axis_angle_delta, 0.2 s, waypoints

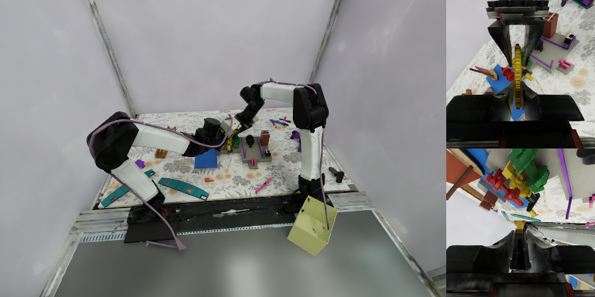R 313 -27 149, -6 53 -85, -66 -66 -37, 29. L 273 16 145, 75 -55 -38, -66 -65 -38, 17. Camera -381 67 707, 73 -6 -69, -8 -100 0

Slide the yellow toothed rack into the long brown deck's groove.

right rotation: -0.84 -0.05 -0.54 0.4; gripper: 0.0
left position: 0.0 0.0 0.1; rotation: -0.19 -0.84 0.51 0.3; gripper: 0.0
